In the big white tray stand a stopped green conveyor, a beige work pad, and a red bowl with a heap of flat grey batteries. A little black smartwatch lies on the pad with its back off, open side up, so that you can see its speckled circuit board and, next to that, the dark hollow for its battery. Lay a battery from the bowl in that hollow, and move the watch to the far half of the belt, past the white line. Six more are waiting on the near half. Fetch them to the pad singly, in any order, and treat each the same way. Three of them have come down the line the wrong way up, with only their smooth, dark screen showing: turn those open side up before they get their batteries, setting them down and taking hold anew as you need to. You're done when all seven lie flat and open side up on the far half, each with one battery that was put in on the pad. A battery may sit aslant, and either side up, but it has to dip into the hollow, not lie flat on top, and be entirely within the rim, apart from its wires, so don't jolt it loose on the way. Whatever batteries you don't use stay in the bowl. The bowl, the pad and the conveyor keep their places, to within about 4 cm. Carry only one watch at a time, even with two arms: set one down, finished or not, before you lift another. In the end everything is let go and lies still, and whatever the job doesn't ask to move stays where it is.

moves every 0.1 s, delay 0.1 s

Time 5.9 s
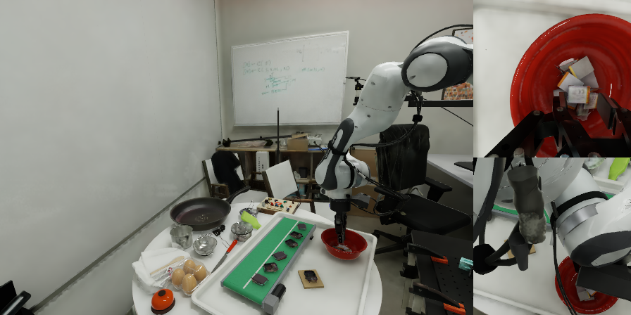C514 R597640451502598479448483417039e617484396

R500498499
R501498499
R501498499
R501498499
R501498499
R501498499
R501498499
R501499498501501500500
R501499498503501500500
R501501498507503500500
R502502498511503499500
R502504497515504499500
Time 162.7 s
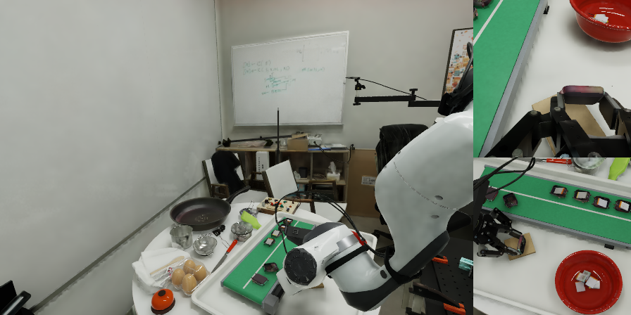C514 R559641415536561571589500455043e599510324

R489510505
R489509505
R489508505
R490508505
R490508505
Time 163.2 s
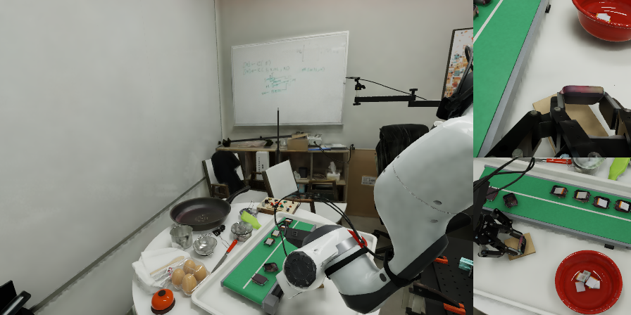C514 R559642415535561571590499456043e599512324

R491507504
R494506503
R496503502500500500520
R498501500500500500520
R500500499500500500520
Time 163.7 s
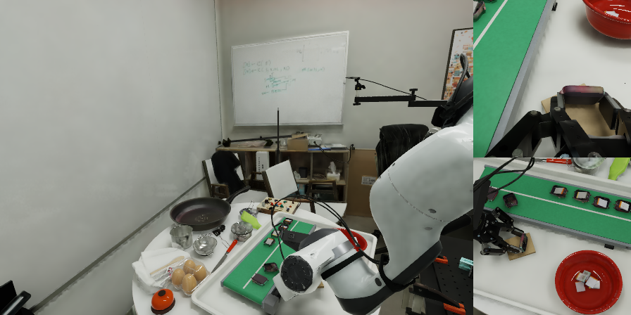C514 R556644417534560572590500457047e598515324

R501499498499501500513
R502499498
R502498498
R502498498
R502498498
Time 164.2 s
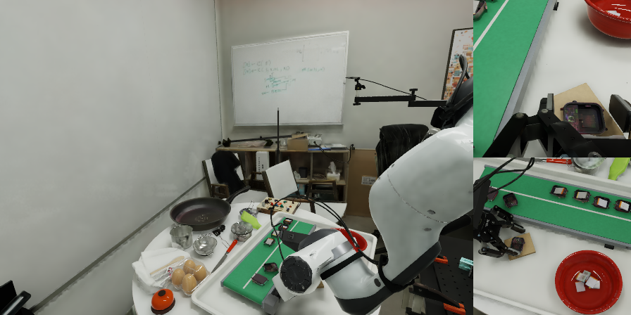C514 R556644417534560573590500457063e598515324

R502498498
R502498499
R501498499
R501498499
R501499499
hold
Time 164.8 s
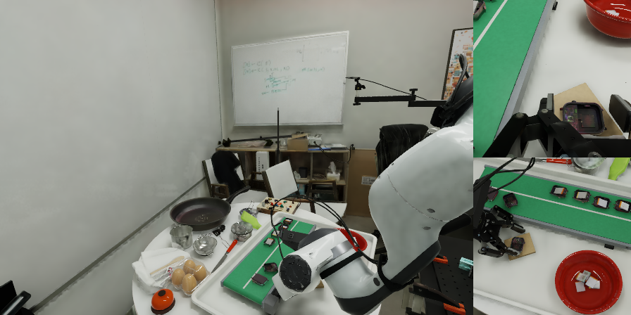C514 R556644416535560572590500457063e598515325

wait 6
R501494500
R501489500
R501476501501500502500
R501464502501501503500
R504455505502505510500
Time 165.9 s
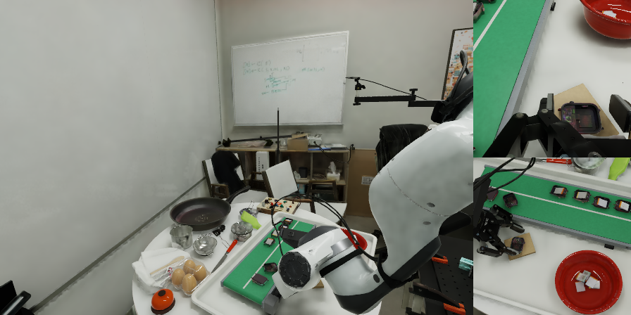C514 R556641416535561571589500455063e598512325

R507451506502509517500
R514460509502518530472
R518472511501525541472
R523484514500534550475
R525492517499540555485
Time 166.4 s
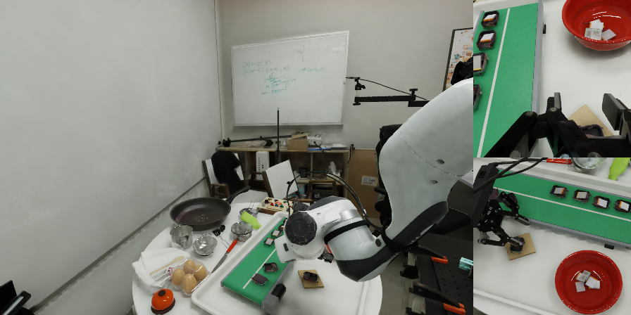C514 R559628420531569565575524439045e603500326

R526495519497547556500
R525495520495551556500
R523495521492555553500
R521494522490558551500
R519494521488561546500
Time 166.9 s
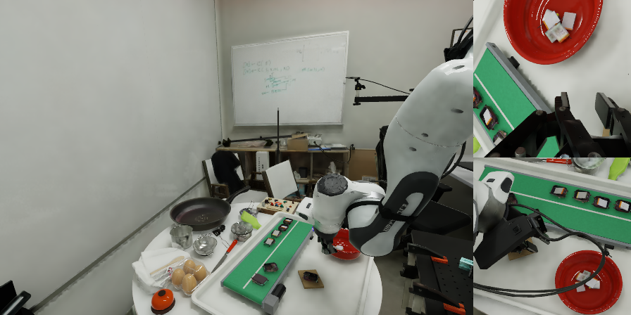C514 R570629429514587548500548412035e606489337

R518492521487563543500
R517490521486565537500
R517489522486566532500
R518489523487567526500
R520492523487568520500
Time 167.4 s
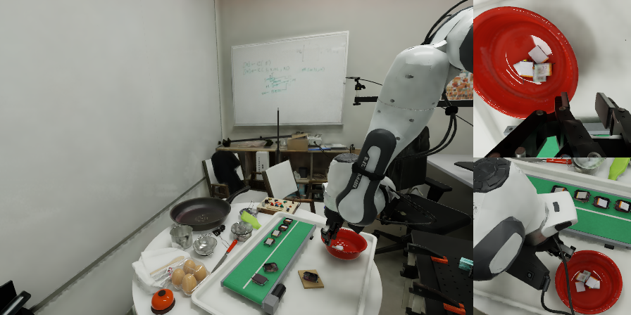C514 R580628437501597526419516443035e612478365

R521496521487569514500
R519500522486570510500
R519503524488569505500
R520505527489569502500
R520515528491561498500
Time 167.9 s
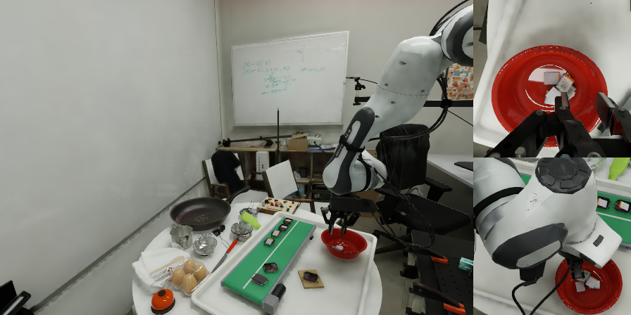C514 R589626444498600507404496526035e618474374

R519524527493554496500
R514536523496539494500
R512544520498528494500
R508545517500517494500
R505543514501510495500
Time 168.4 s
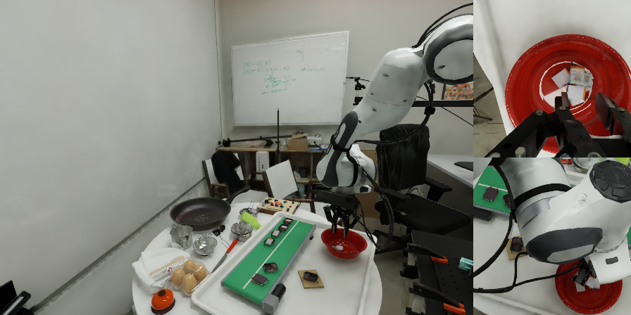C514 R594632449498600496432502573035e612480378

R503533512502506495500
R502524511502504496500
R502515511503503497500
R503510511503503497500
R503507511503503498500
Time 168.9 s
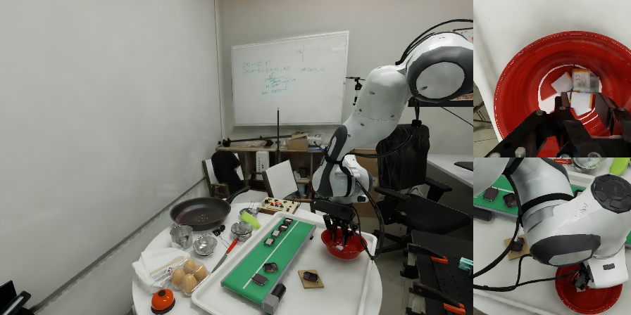C514 R594640449501600495435504576035e607487381

R504507511503503497500
R504507511503503497500
R505507510503502497500
R505507510502502497500
R504505508502501498500
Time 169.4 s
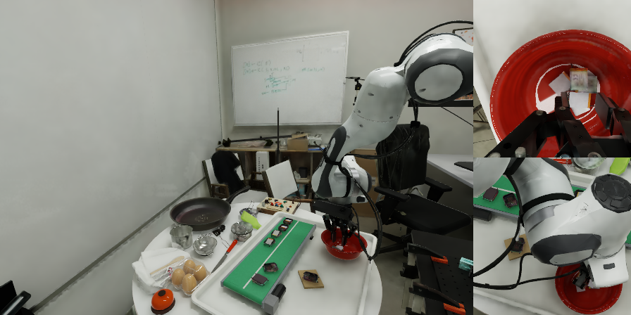C514 R594641450501600496436504577035e606488381

R503503507
R502500504
R501498502
R500497500
R500497499
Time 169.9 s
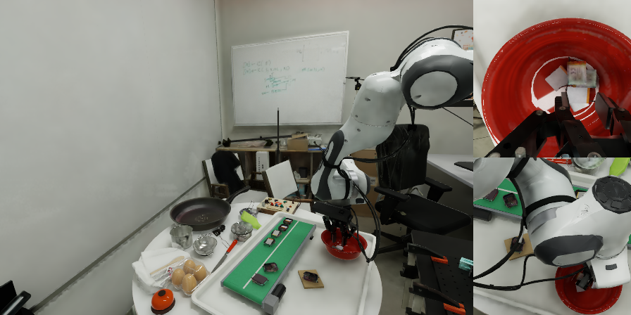C514 R595643452503600497437504578035e605490381

R500498499
R500498498
R500498498
R500498498
R500498498
R500498498
R500498498
R500499498501500499500
R501501498502499497500
R502504499504499495500
R504507499506499493500
R506511500506499492500
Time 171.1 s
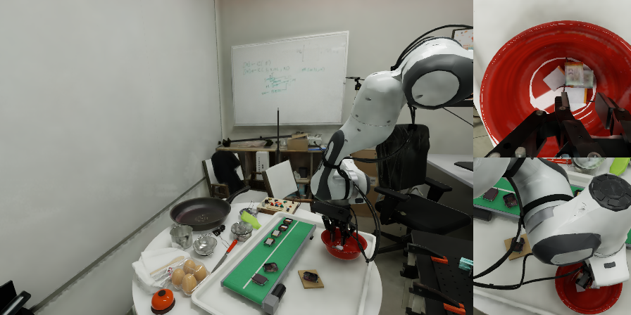C514 R594642452503600499437503577035e604490380

R508515502506499491500
R508516503505500492500
R508515505504500493500
R507513506502500495500
R505510507502500496500
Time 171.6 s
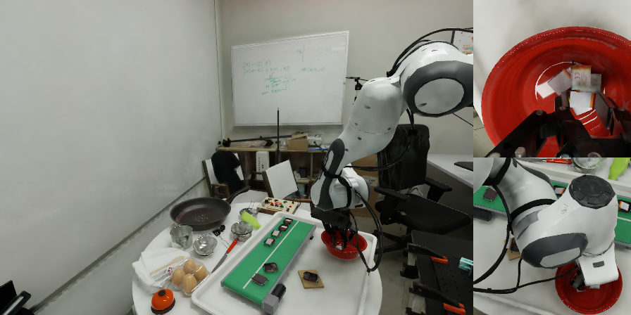C514 R595645451509599504437503577035e601493376

R503508507
R501506507
R501506506
R501506506
R501506506
R501506505
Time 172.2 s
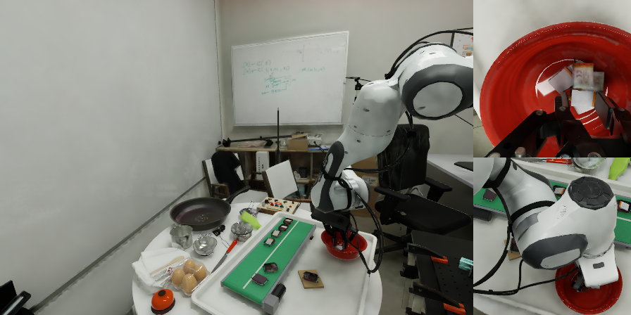C514 R596646451511599505437503577035e600495376

R501505504
R500503502
R500501501500500500464
R499499500500500501464
R500498499499500501468
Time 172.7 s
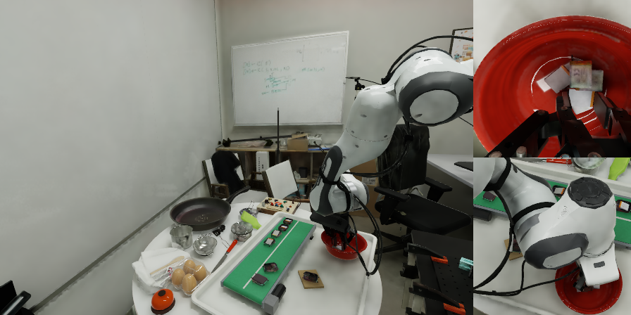C514 R596648453513599506437504577032e599497376

R500498499499500501474
R499498498499500501474
R499498498499500501474
R499499498
R499499498
R499499498
R499499498
R499495498
R499491497
R499481497498499502490
R500473496497498503490
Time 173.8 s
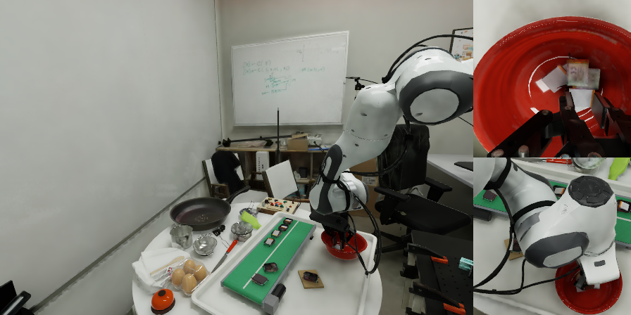C514 R596647453512599506437503577026e599497376

R502463494496496505490
R503456491494494507490
R507457488494491508490
R510460487493489508490
R512471486494488506490
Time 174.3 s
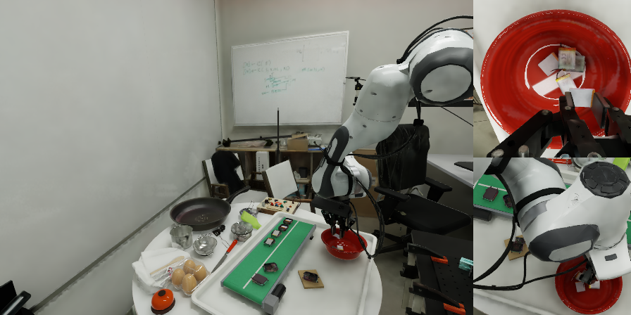C514 R595635455505600505433500574026e606487376

R513481486495488504490
R511490488496491502490
R510496491497493500490
R507499494498495500490
R506500496498496500490
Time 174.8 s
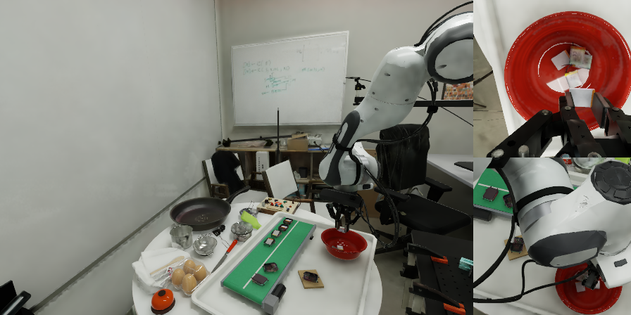C514 R598629453500600502427499568026e613479377

R505500497498497500490
R504500497
R503499497
R501499498
hold
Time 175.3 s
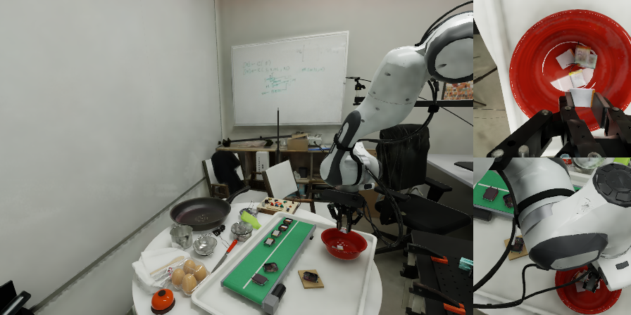C514 R599629452500600501425500566026e614478377

hold
hold
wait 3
R496501497501499499490
R492501493
R480501483501496499490
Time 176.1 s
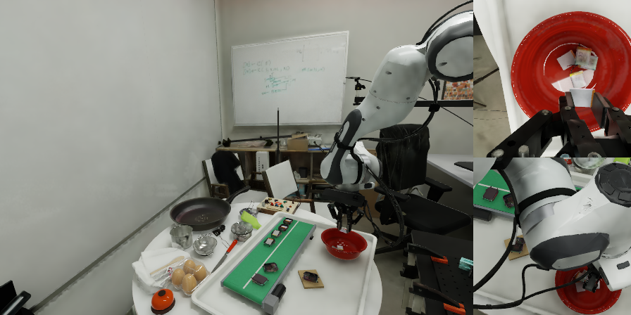C514 R599629451500600500424500565026e614478377

R469501474502495499490
R454501460503492499490
R444501451504491498490
R436501445505490498490
R433502444507489498490
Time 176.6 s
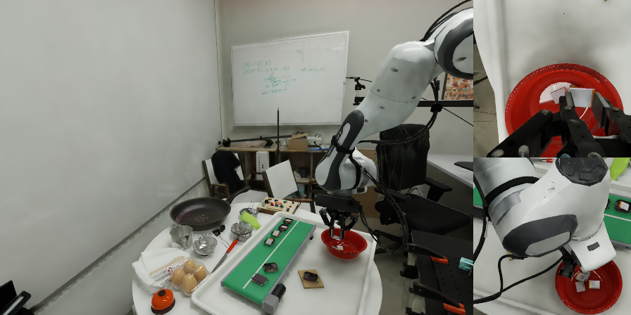C514 R585629439501600498417501556026e613478370

R434503449507490498490
R436505454507490498490
R447511467507493498490
R456518476507495498490
R471523489506498498490
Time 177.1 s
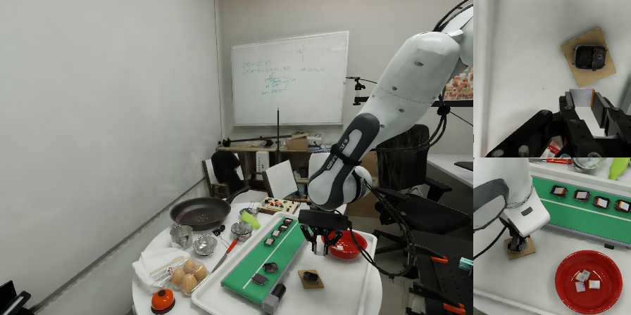C514 R563628417501600501409501542026e611479357

R481525498506499498490
R488522504505501498490
R491518507505502499490
R491513507504503500490
R492510506504503501490
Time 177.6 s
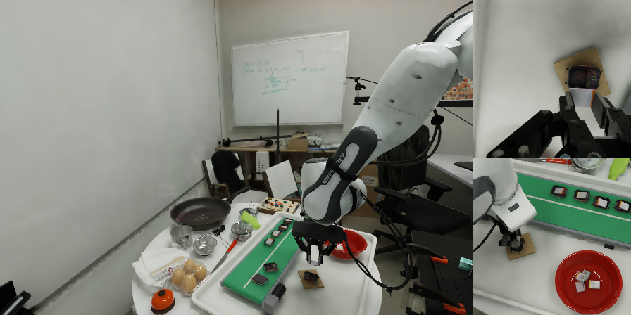C514 R558633414504600503407502537026e607483354

R492509506504503501490
R492508505504503501490
R492508505504503501490
R493508504503503501490
R495506503502502501490
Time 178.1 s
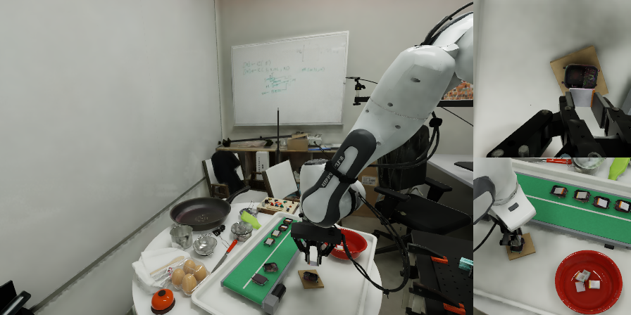C514 R557635415504600505408502539026e606485354

R497504502
R499501501
hold
R500498500
R500497499
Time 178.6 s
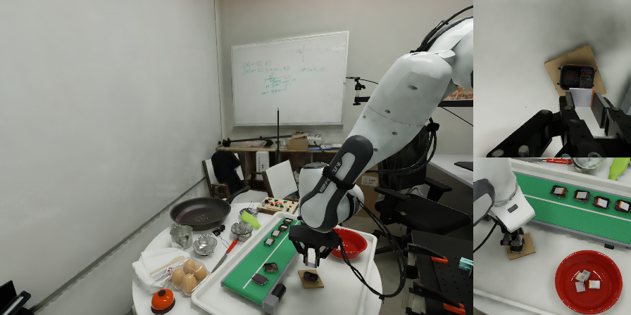C514 R556636416503600507408500540026e604487353

R500498499
R500498499
R501498499
R501498499
R501498499
R500498499
R500501497499501500490
R500503496
R500509494499503500490
R500514493499504500490
R500518494500504500490
R499520497501503500490
R499518501
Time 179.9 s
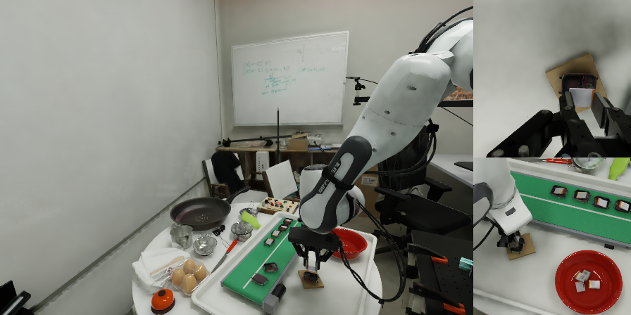C514 R556638413502600504410500543026e604487353

R499517503
R499515504
R499513504
R499511504
R499509504
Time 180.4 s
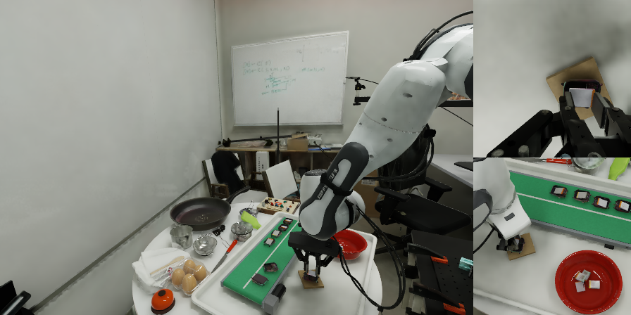C514 R556642412502600505410500544026e602489354

R499508504
R499507504
R499507503
R499505502
R500503501
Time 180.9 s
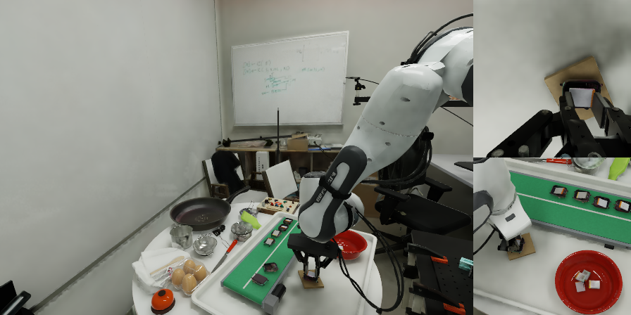C514 R556643413502600506410500544026e601491354

hold
hold
R500498499499500500537
R500498499499500500537
R500498499499500500537
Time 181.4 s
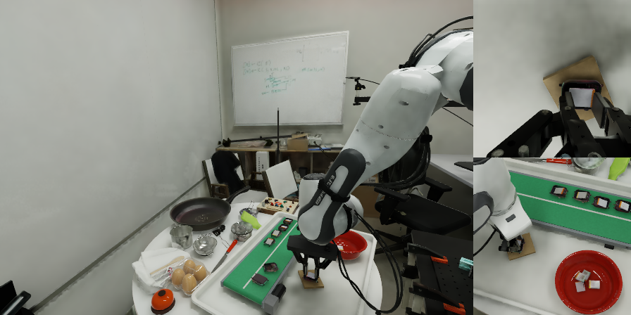C514 R556644413503600506410500544030e600492354

R501498499499500500528
R501498499499501500519
R501498499499500500509
hold
R500498499
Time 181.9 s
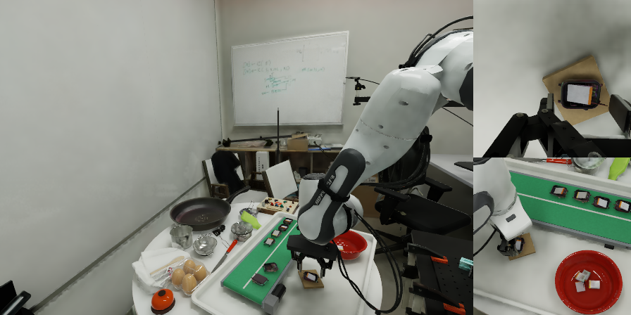C514 R556644414503600506410500544063e600492354

R500498498
R500498498
R500499498
R501499499
R502500499
R502502499498500500500
R501504498497501500500
R500507498496501501500
R499509498495501502500
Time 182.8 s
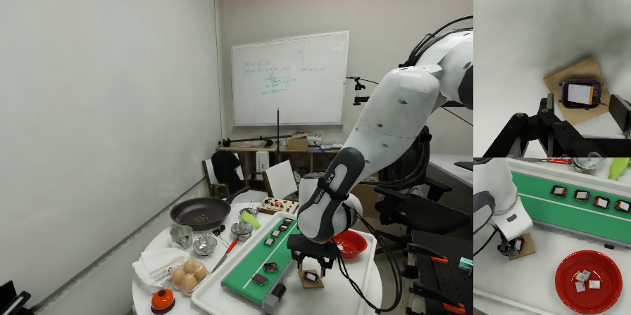C514 R556644413503600505411500545063e600492355

R498508498496501502500
R497507499497501502500
R497505499
R497504498
R497503498
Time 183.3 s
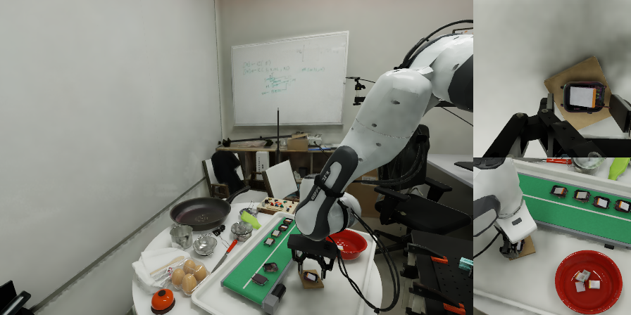C514 R556646413501600501411500546063e600492358

R498503499
R498502499
R499502500
R499502501
R500502501
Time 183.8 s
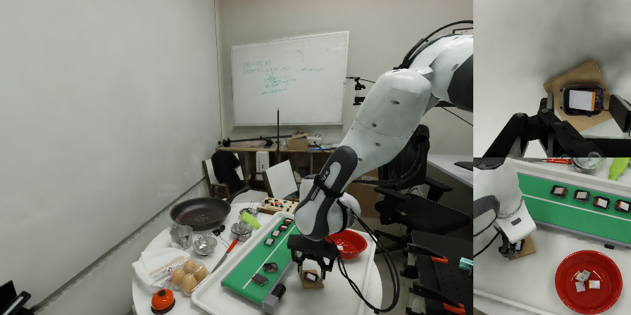C514 R556646413500600500411500546063e600492358

R500502501
R500502501
hold
hold
hold
R500502501
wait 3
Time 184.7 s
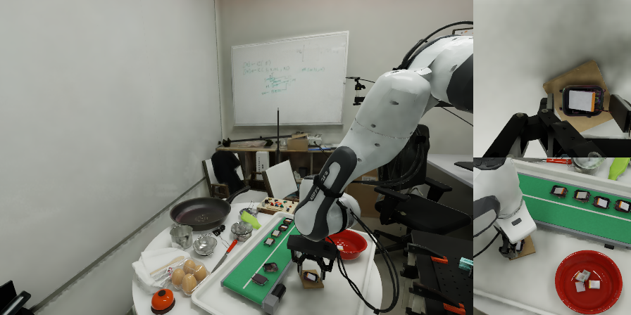C514 R556647413500600500411500546063e600492358

hold
hold
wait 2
R500499500500500500460
R500499500500500500460
R500499500500500500460
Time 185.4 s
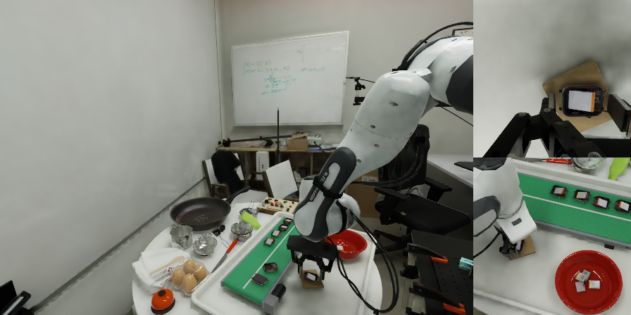C514 R555647413500600500411500546055e599493358

R500499500500500500460
R501499500500500500460
R501499500500500500460
R501499500500500500460
hold
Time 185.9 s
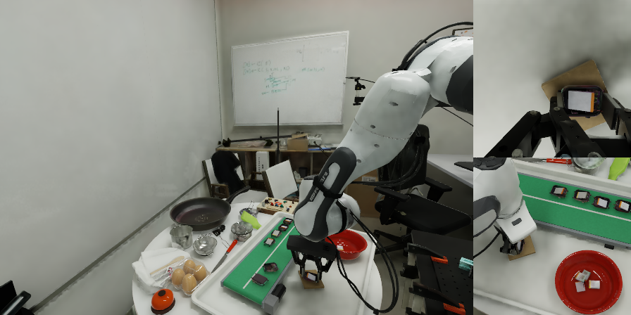C514 R555647413500600500411500546044e600492358

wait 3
R501498500
R501497500
R501490500
R501483500
R498470501500497500490
R497459500500495499490
R491455503499486499490
R485456506498478498490
R473466515498464498490
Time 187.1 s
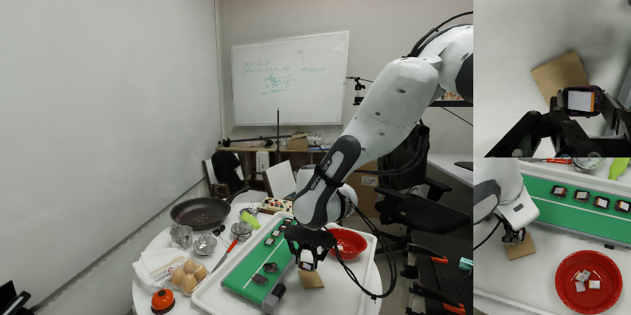C514 R552637416499600502408498539044e602488358

R461477524498452498490
R448488534499442498490
R440497541499436498490
R438505544500435497490
R438510544500436497490
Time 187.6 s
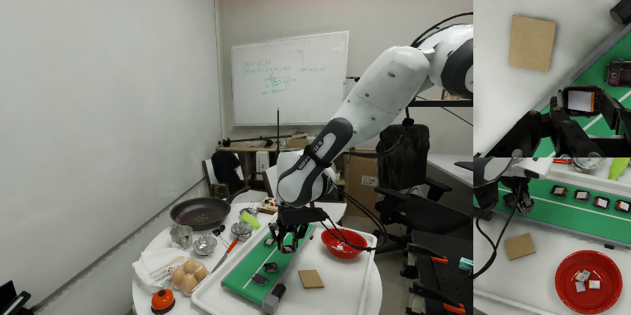C514 R536627426498600501403498475044e603488365

R446517537501445496490
R453521531501453497490
R465526522501466497490
R475528515500476497490
R485527509500485497490
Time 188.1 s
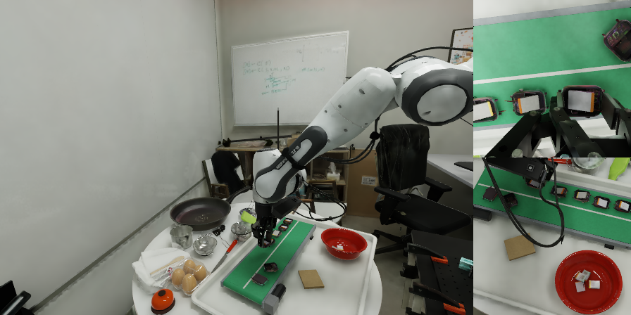C514 R519631438498600500435499424044e597500376

R491525505500491497490
R494520503501495497490
R496515502501497497490
R496510501501498498490
R497507501
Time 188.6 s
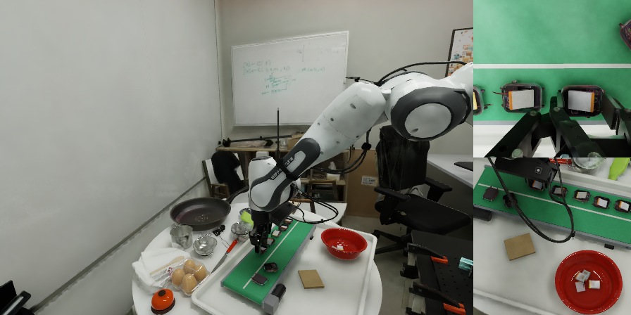C514 R517638439499600500441499419044e595506378

R498506502
R498505502
R498505502
R499505502
R499505502
R499504501
R499503501500499498514
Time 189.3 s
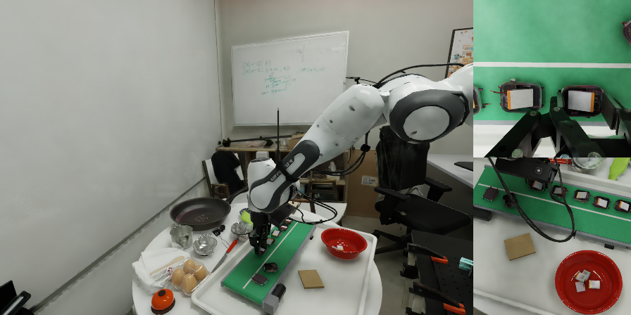C514 R516639439499600500442500418044e594508379

R499501500500500499511
R500500500500501499511
R500500499500501499505
hold
hold
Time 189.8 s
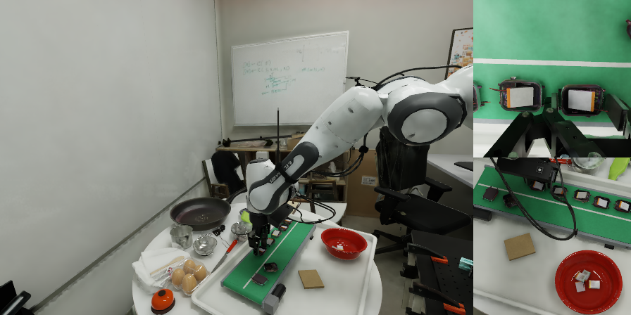C514 R516639440500600501444501417055e594509379

hold
hold
hold
hold
hold
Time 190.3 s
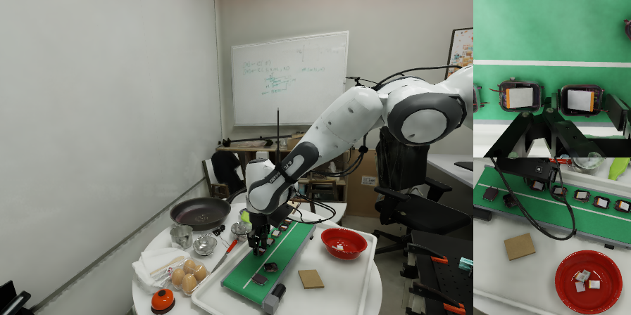C514 R516639439501600501443501418055e594509379

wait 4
R501495499
R501491499
R502484494500495500500
R504477490500491500500
R507474478499481500500
R513474467499471500500
R518480455498461500500
R521486448498455501500
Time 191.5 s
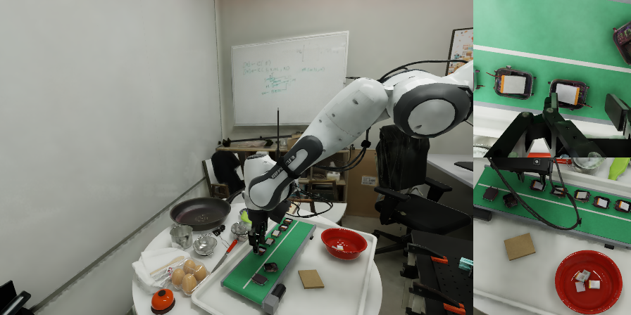C514 R515634435502600501458502409055e595504377

R521494450499456502500
R520499456499460502500
R518504468500469502500
R514508478500477503500
R511510489501485503500
